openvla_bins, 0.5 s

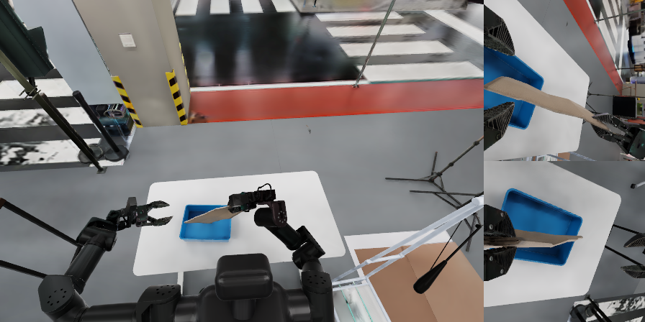R -60 228 1073, -61 35 71, -19 -94 29, 10. L -354 251 1087, 81 -2 59, 44 70 -57, 65. Camera 1298, -1 -62 -78

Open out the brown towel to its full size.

139 94 97 98 155 133 0 166 113 117 132 149 135 177
